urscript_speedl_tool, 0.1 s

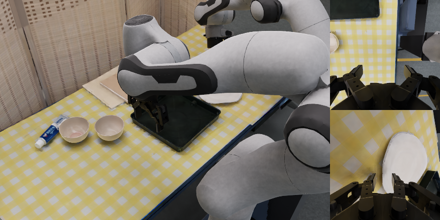R 246 969 1316, 5 82 -58, 7 -58 -81, 34. L -48 712 708, 4 100 -4, 71 -6 -70, 85. Camera 1008, 0 68 73, 100 0 0

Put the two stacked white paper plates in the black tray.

speedl(in_tool([0.000, 0.021, 0.033, 0.00, 0.00, 0.00]), a=5) # right
rq_move(154) # right
speedl(in_tool([0.000, 0.000, 0.000, 0.00, 0.00, 0.00]), a=5) # left
rq_move(0) # left
